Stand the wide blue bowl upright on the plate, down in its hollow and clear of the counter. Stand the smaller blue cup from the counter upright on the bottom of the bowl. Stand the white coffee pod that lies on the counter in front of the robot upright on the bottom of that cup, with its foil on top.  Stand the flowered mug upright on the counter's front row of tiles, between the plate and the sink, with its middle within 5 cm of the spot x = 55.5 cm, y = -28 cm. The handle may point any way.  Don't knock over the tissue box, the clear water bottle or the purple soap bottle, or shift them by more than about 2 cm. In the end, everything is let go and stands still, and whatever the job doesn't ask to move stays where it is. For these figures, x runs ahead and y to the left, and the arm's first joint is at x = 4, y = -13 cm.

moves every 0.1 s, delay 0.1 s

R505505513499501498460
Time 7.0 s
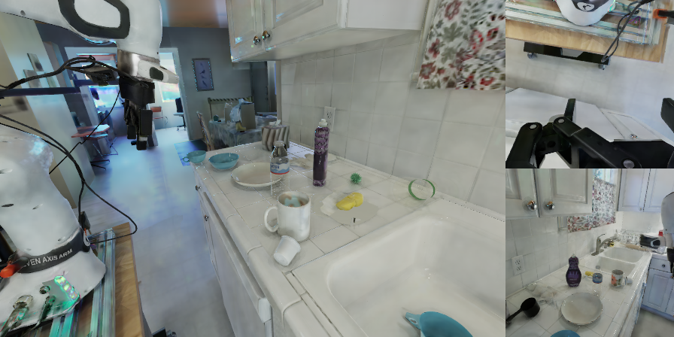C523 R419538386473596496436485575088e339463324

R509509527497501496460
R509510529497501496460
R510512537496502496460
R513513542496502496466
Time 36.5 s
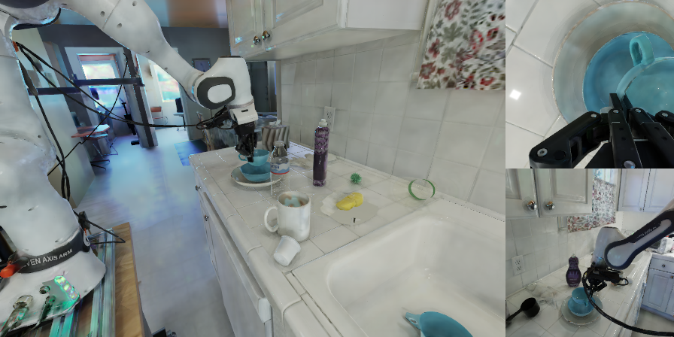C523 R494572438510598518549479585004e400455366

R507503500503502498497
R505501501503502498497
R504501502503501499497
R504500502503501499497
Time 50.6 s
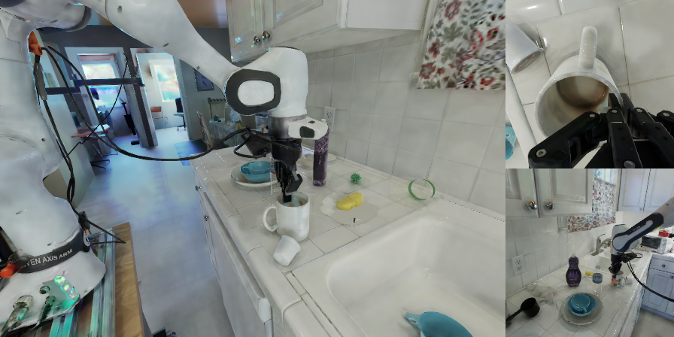C523 R517577374500600500476500597007e411458358

R480466518499491500494
R478468519499491500494
R470474523499490500494
R464482524498489499494
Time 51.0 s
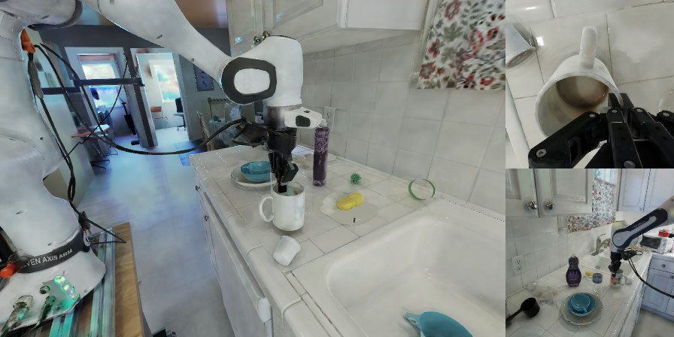C523 R514571379499600501469498595007e407457358

R461488524498489499494
R467491518498491499494
R473498513498491498494
R480503508498492498494
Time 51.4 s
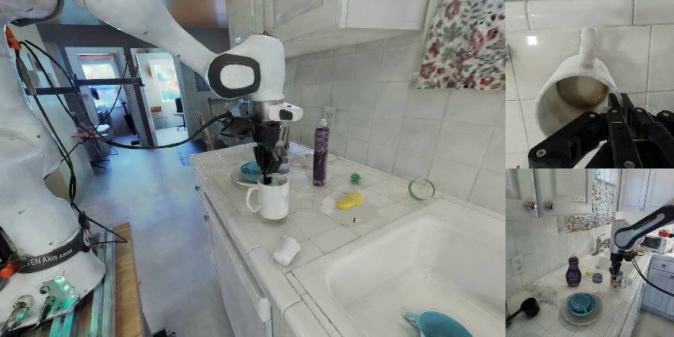C523 R504569387497600502460497592007e401454358

R485507506498492497494
R489508505498493496494
R493505504498494496494
R497504502498496496494
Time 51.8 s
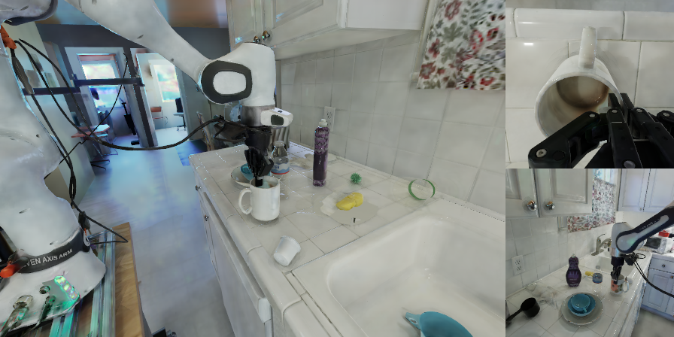C523 R498573390496600502455497589007e399454358

R501502500498497495494
R503503499498498495494
R504504498498498495494
R504505499498498496494
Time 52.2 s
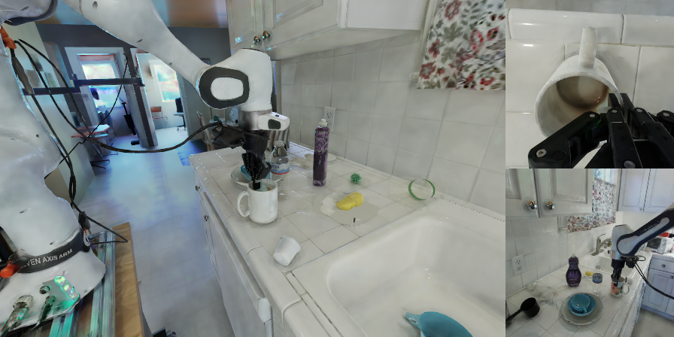C523 R497575390496600501453497588007e399454358

R505504499498498496494
R506502500498498496494
R507501500498498496494
R507500500498498496494
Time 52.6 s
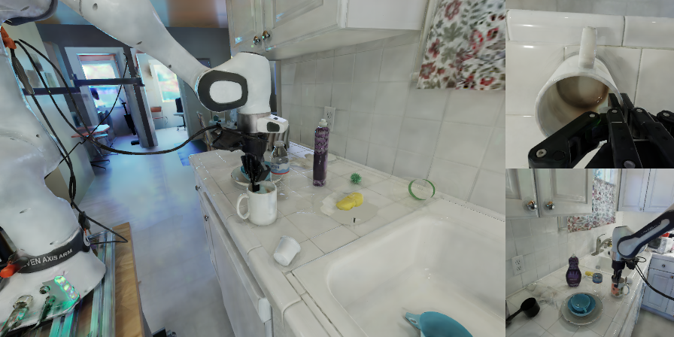C523 R496577390497600501453497588007e399454358

R507500500498498497494
R507500500498499497494
R507500500499499497494
R506500500499499497494
R504500500
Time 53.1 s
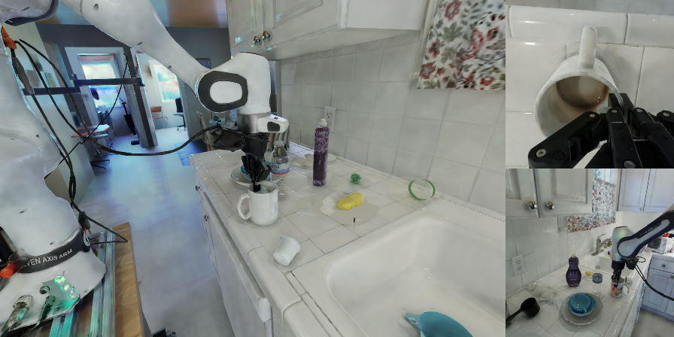C523 R497577390498600501452499587007e399454358

R502499499
hold
hold
hold
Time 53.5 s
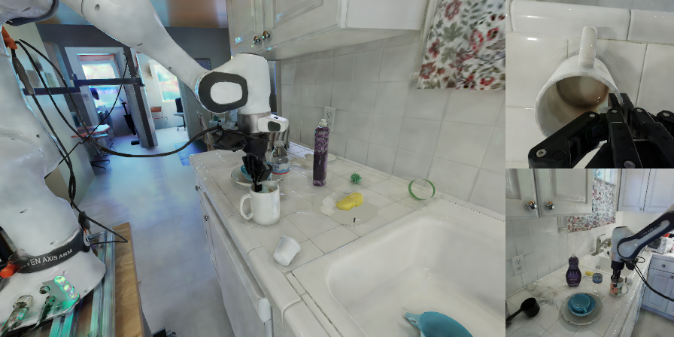C523 R498577390500600500451500587007e399454358

hold
hold
hold
hold
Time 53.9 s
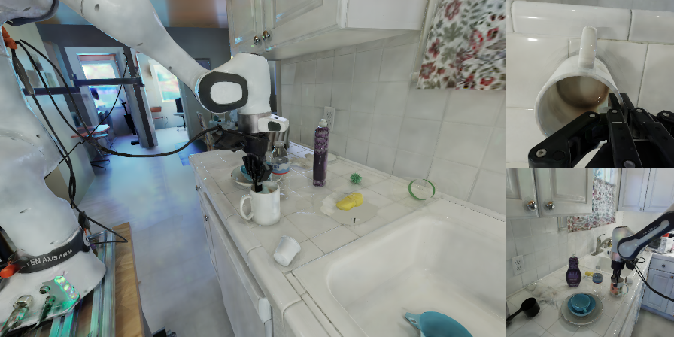C523 R498577390500600500451500587007e399454358

hold
hold
hold
R499499500500500500540
R499499500500500500540
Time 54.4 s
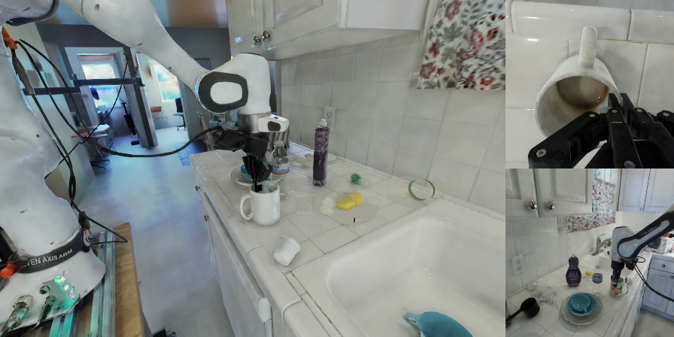C523 R498577390500600500451500587008e399454358

R499499500500500500540
R499501500500500500540
R498494500500500501540
R497486499500500501530
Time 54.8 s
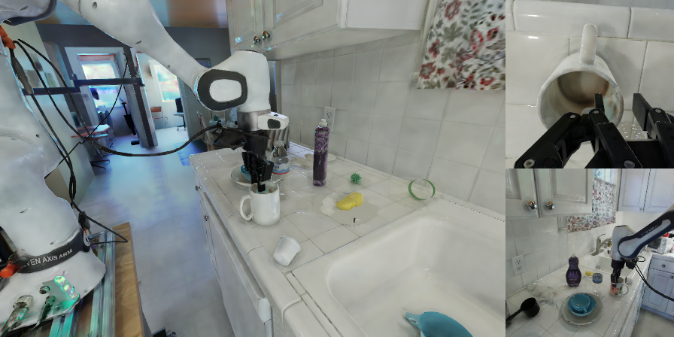C523 R499576390501600500451500587040e398453358

R497470499498498503522
R497457498496496506513
R502444489492493510500
R509437482490490513500
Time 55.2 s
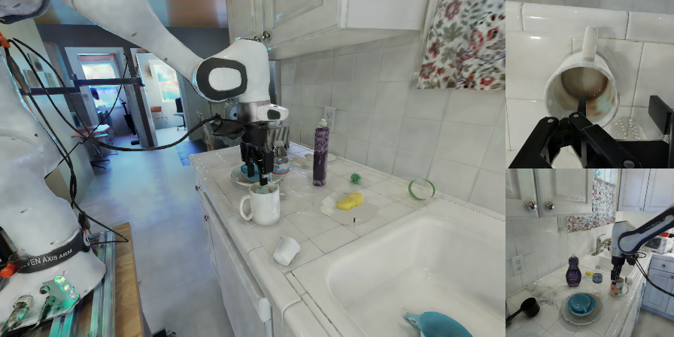C523 R498568389499600498450501586067e396453357

R519443468489488515500
R527452458489487516500
R532477455490487516500
R535500456490488516500
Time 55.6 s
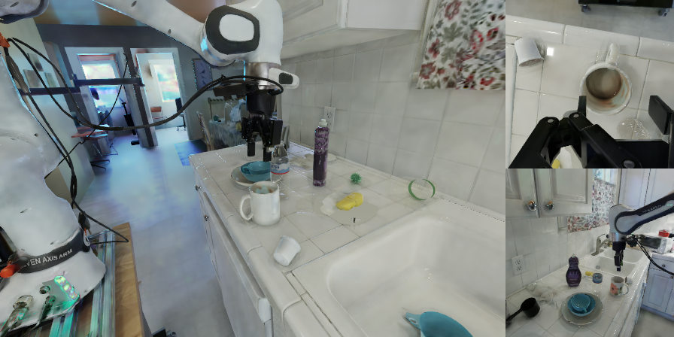C523 R501549380490599486442506581067e397453357

R534516461491489516500
R531530467491489516500
R528536471492489516500
R526539474493489515500
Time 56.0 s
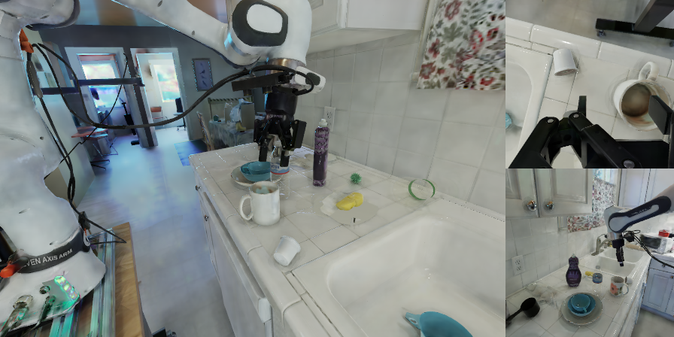C523 R509551367481595475434507575067e409457359

R523542476493489515500
R521543477493490514500
R518542480493490514500
R514533486496493512500
